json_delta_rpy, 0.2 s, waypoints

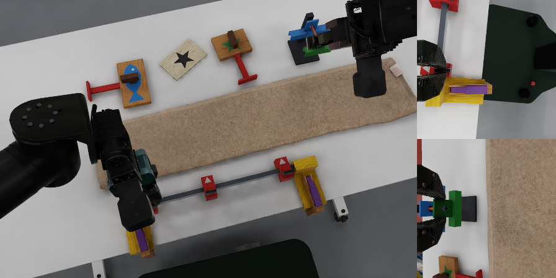R 604 -317 114, 45 0 -89, 1 100 0, 30. L 335 141 59, -26 -4 -96, -12 99 -1, 6. Camera 170 50 856, 33 -8 -94, -23 -97 0

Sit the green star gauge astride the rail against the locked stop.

{"right": {"position": {"x": -11.2, "y": 0.0, "z": 1.6}, "rotation": {"roll": 0.3, "pitch": -0.1, "yaw": 0.0}, "grip": 0.00}, "left": {"position": {"x": -0.3, "y": 3.7, "z": -1.0}, "rotation": {"roll": 0.6, "pitch": 0.1, "yaw": -3.8}, "grip": 0.00}}
